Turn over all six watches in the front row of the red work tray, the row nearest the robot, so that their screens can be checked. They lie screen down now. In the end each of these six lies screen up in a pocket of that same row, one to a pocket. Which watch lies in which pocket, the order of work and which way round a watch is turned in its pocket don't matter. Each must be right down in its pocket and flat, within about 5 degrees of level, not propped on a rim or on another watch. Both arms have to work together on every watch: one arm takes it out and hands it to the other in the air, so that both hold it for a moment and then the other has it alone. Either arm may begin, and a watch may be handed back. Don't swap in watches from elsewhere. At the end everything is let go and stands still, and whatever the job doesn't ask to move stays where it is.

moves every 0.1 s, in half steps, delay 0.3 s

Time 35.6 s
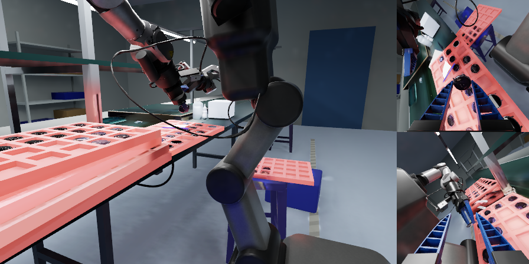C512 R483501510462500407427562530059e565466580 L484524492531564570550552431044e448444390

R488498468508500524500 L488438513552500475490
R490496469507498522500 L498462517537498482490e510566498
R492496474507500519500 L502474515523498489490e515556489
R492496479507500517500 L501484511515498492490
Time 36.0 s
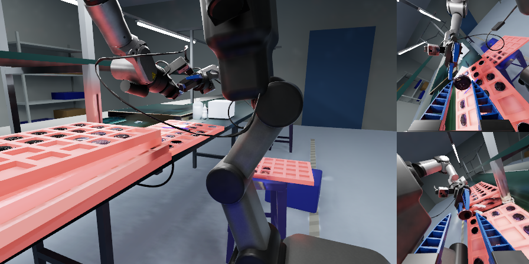C512 R481501503462501408418546534059e565468578 L479506496538518591564566461044e448443390

R495498485503498511500 L500492506508500497490
R497498489502500507500
R497498495 Le509510487
R501498496 Le509510487
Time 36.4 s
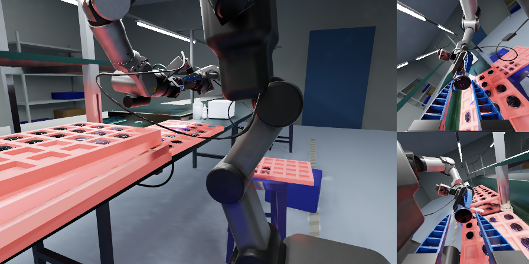C512 R480501499462500408413533536059e565471577 L479501499538500593569567472044e450452390

L496498502
hold
hold
hold
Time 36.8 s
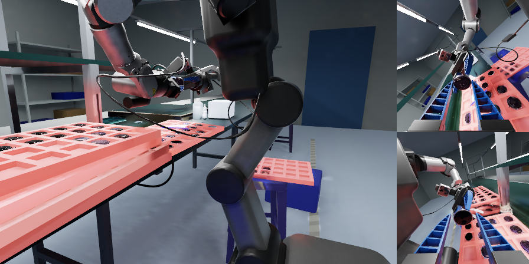C512 R479501498462500408412531537059e565472576 L479501499538499593569567472044e450454389

hold
hold
hold
R501500501500500500472
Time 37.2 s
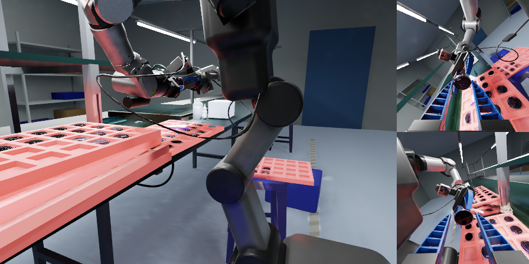C512 R479501498462500408412531536059e565472576 L479501499538500593569567472044e450454389

R503502503500500500472
R501500501500498500485
R501500501499498499489
R501502501500500500489
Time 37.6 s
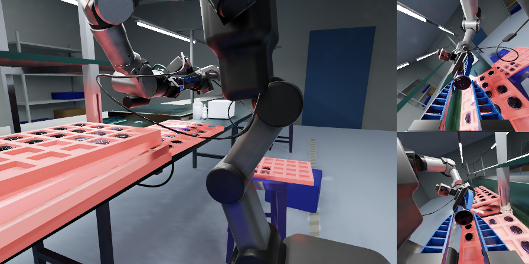C512 R479501498462500408412531537045e565472576 L479501499538500593569567472044e451454389

R501502501500500500489
hold
hold
hold
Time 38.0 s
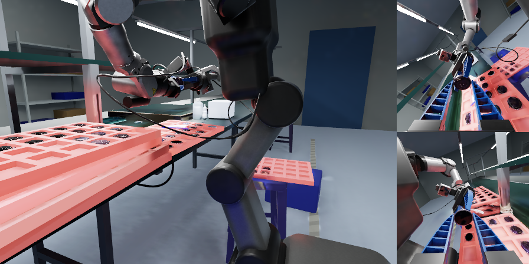C512 R479501498462500408412530536043e565472576 L479501499538500592569567472044e451454389

hold
L499502499500500500517
L499502499500500500517
R509512516507502495490 L495500488500500500512
R520522531514504491490 L492500476e513498474
R535540548533510476490 L487500464e518496465
R546554557551516465490 L482500457
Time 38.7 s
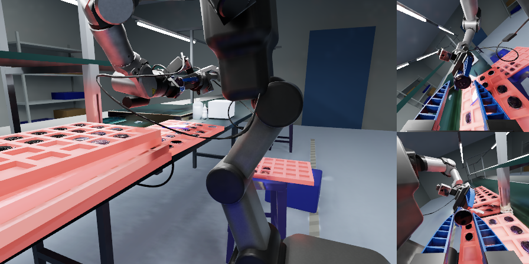C512 R480502499462501408412531537043e566470577 L479501499538499593569567472059e451454388

R557564562562516458490 L482500457
R566570562566516454490 L485500460
R567574560568516454490 L491500471
R561574558567516455490 L495502482e513500479
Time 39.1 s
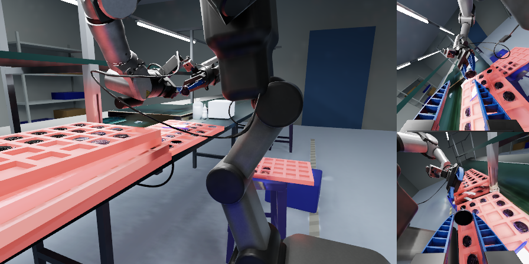C512 R487512510457535417424535554043e571452583 L476501491538499593569567472060e453452383

R556586564575520452490e464508508 L500500492e512506484
R557602578591528447490e448576504 L497500497
R542614591601534448490e423634496
R517620607611540454490e391674480
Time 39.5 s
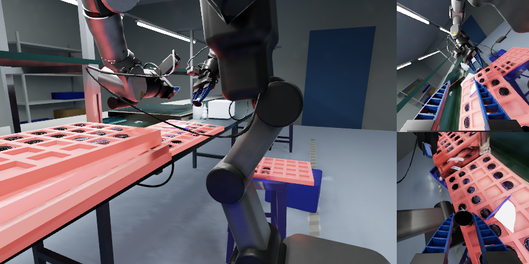C512 R499525518468572439437532571043e566433587 L474501486538499592569567472060e455451380

R486606606607540467490e374674467
R466586583592536481490e364656453
R461554546558522495490e397596462
R478528504520504502490e444532482
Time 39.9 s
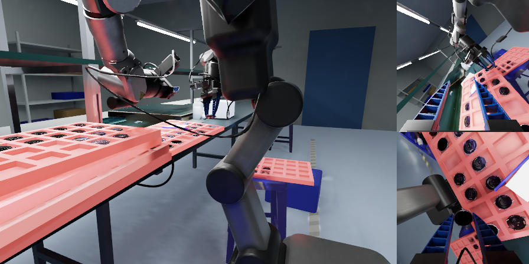C512 R514542525495595470449523583043e559445587 L474501486538500593569567472060e456451379

R496512499
hold
R496498499
R496498499
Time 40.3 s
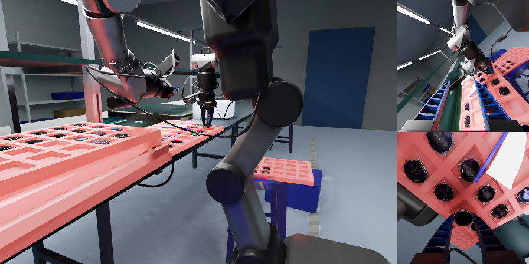C512 R510552533498600503460496592043e544462582 L474501486538500593569567472060e456451379

R496500499
hold
hold
hold
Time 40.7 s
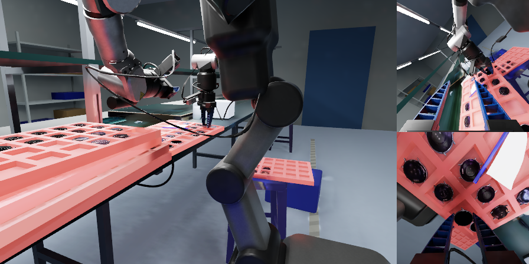C512 R510552533498600503460496592043e543462582 L474501486538500593569567472060e456451379

R500506497
R498514496
R500518497
R503520497e480490501
R504520498e479486503
R499510507
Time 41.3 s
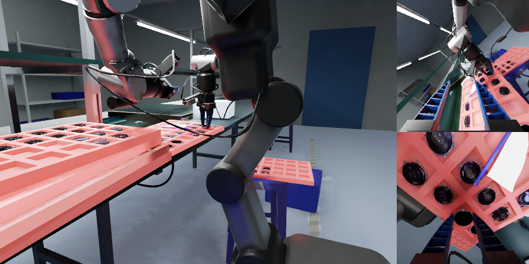C512 R509554533497600503460496592043e542463582 L474501486538500593569567472060e456451379

R500504506
hold
hold
hold
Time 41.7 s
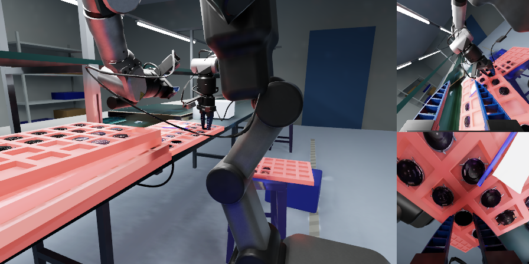C512 R509557532498600503460496592043e540462582 L474501486538500593569567472060e456451379

R500500500500500500514
R500500500500500500508
R500488500
R500476500e484472509
R486470479e463478499
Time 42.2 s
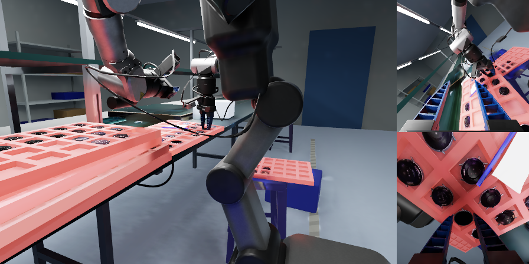C512 R509557532498600503460496592049e539461582 L474501486538500593569567472060e456451379

R477470463
R467482438497500500500
R461494427
R467504444
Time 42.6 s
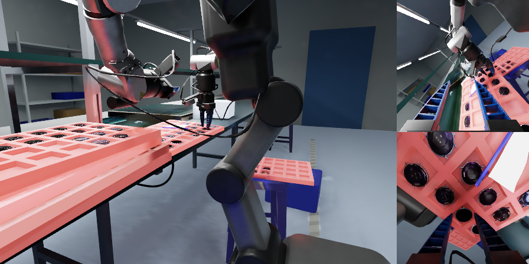C512 R508552530499600504461496592051e535459581 L474501486538500593569567472060e456451379

R478510462e450502474
R491506484e468490488
R496500496
hold
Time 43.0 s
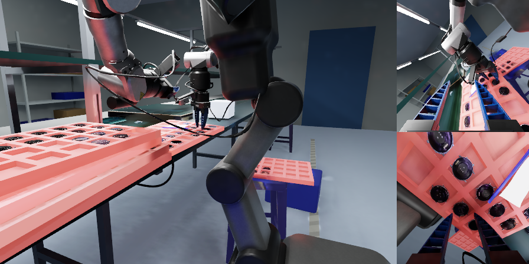C512 R502552519499600502461497592051e525464575 L474501486538500593569567472060e456451379

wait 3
R503508500
R504514501
R506518500
R506520500e494496497
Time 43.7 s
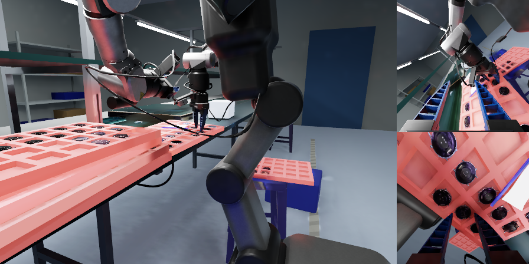C512 R501552517498600503461497592051e521463574 L474501486538500593569567472060e456451379

R503520500e491496498
R499510501
hold
hold
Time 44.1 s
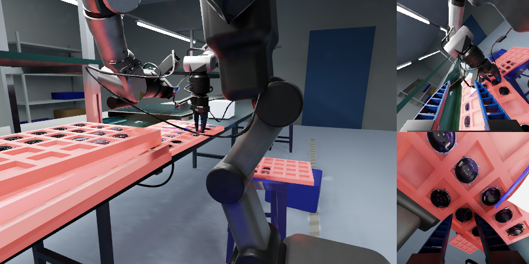C512 R502556517499600502461497592051e521464573 L474501486538500593569567472060e456451379

hold
hold
R500500500500500500481
R500500500500500500481
R500500500500500500488
